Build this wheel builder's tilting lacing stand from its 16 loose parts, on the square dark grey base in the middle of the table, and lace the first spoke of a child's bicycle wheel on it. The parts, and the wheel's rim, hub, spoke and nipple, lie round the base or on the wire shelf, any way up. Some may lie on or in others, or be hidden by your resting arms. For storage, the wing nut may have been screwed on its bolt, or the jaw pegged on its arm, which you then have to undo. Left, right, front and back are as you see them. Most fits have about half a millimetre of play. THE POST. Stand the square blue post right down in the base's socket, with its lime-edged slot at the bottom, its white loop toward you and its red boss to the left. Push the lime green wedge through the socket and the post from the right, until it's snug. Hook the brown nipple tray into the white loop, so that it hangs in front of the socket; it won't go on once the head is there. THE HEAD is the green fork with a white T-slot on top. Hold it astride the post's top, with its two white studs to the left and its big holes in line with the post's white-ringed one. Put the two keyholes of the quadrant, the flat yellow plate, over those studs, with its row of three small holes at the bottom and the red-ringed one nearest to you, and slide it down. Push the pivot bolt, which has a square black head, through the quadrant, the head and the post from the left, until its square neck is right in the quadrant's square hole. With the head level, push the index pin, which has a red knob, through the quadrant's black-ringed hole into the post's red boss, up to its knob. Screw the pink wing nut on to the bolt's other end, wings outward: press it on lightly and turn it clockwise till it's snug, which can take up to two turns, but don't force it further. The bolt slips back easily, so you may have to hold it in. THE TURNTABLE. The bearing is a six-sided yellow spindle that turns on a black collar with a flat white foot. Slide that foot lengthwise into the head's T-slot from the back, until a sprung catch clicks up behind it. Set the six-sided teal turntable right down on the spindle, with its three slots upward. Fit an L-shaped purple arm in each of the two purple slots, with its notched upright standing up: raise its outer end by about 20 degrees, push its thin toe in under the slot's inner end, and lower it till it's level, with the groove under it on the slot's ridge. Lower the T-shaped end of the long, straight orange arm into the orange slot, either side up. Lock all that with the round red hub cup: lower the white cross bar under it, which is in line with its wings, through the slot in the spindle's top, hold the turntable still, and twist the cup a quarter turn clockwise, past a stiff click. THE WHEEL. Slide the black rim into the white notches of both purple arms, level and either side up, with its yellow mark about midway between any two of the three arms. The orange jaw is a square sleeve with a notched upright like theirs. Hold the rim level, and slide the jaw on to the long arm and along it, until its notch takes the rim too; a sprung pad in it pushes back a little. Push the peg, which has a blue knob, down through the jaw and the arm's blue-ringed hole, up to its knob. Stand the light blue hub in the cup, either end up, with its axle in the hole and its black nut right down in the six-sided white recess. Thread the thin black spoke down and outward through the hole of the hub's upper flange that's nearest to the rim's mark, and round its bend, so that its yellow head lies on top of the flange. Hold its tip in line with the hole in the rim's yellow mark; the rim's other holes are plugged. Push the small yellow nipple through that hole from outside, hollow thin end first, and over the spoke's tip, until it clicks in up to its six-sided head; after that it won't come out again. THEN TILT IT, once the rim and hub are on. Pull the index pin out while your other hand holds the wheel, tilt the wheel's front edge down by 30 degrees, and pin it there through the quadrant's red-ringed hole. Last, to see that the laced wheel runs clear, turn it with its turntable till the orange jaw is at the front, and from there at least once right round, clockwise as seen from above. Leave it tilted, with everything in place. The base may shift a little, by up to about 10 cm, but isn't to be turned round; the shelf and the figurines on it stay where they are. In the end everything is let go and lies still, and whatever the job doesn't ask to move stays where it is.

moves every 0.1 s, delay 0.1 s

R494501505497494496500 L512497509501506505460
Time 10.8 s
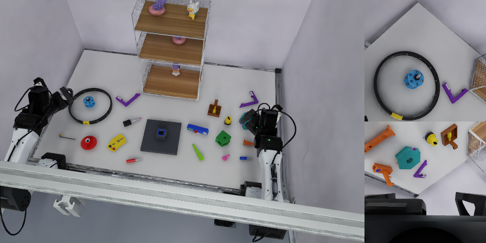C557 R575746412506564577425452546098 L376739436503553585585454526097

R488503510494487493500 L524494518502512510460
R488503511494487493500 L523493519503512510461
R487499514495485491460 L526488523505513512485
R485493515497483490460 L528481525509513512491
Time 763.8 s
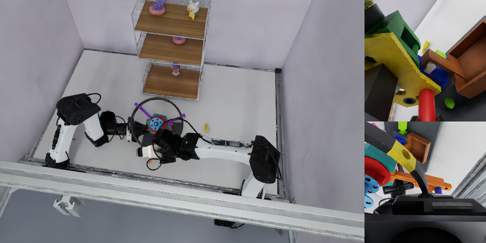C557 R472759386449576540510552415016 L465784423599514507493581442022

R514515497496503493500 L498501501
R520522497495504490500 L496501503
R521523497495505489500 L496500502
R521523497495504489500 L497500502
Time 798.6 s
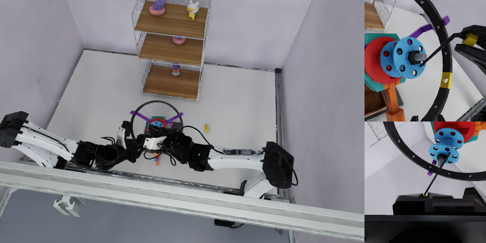C557 R470730395432518571469581451008 L467746388576526559563448442014

R502496500
R501497499
R500499500
hold
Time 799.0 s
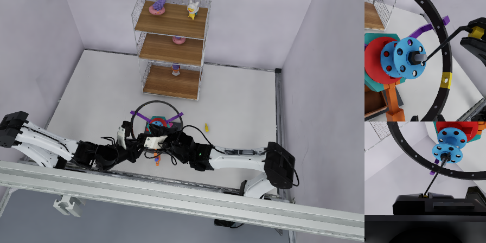C557 R470729395432517572468581451008 L467746388576526559563448442014

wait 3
R500502500
R500503500
R501504501
R501505501
R502505501
R501503501501500500493
R501502501
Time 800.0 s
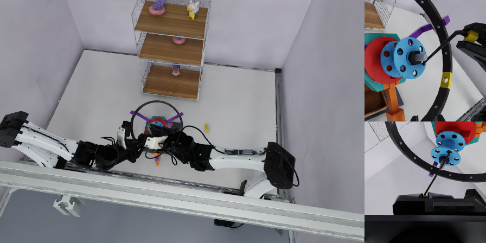C557 R471731395433518572469581451008 L467746388576526559563448442014

R501502501
R501502501
R502503501
R502503501
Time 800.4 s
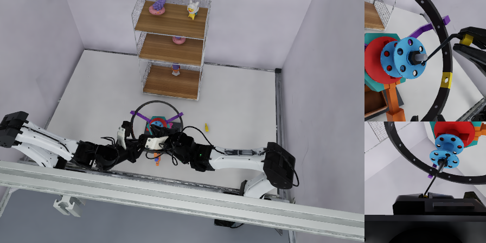C557 R471732395433518572469582451008 L467746388576526559563448442014

hold
hold
R500498500
R500497499
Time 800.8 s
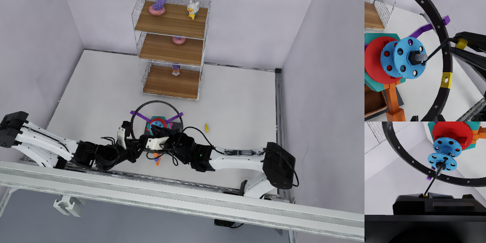C557 R472733396433518572470582451008 L467746388576526559563448442014

R500498499
hold
hold
hold
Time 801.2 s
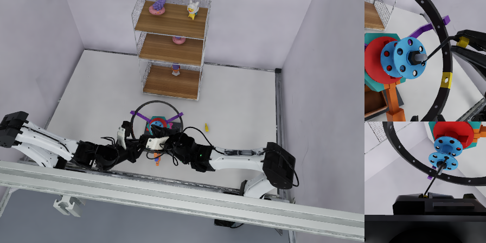C557 R472732396433517572469582452008 L467746388576526559563448442014

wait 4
R500502500
R501504501
R502507502
R502508502
R503508503
